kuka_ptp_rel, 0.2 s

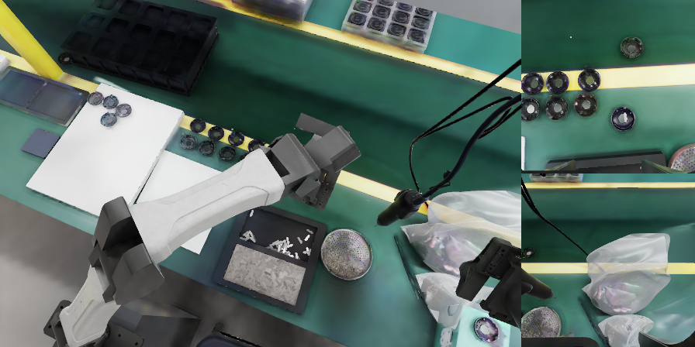R joints 0 72 71 -41 -1 0, 340 -303 227, 74 1 -67, 1 -100 0, 73. L joints -37 131 124 -61 -17 -31, 414 25 102, 46 2 -89, -4 -100 -4, 73. Camera 151 -3 762, 38 16 -91, 38 -93 0

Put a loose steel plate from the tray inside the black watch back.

R: GRIP(73.7)
L: PTP_REL {A1 0.05, A2 0.17, A3 0.23, A4 -0.08, A5 0.02, A6 0.05}
L: GRIP(73.0)
